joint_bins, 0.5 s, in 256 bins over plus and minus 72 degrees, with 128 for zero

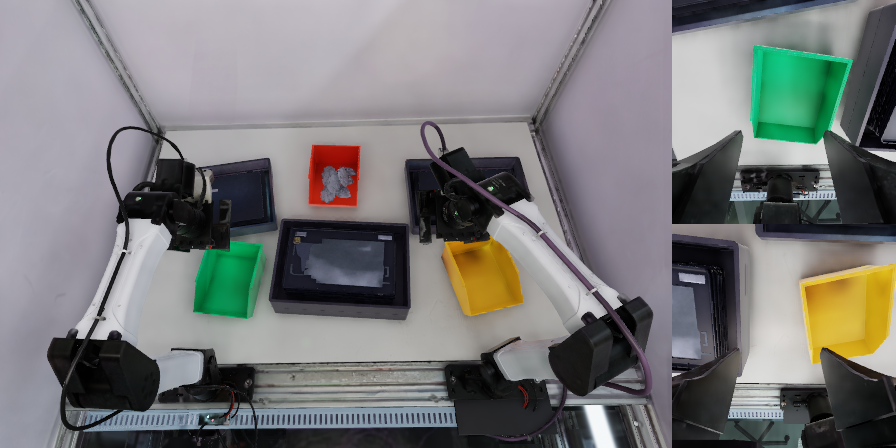R joints 25 77 75 -65 9 22, 252 -204 191, 42 1 -91, 2 -100 0, 79. L joints -4 72 69 -64 -2 -3, 250 296 180, 40 0 -92, -1 -100 0, 79. Camera -174 -1 953, 52 3 -85, -1 -100 -3

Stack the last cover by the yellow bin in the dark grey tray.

128 128 128 128 128 128 237 128 128 128 128 128 128 237
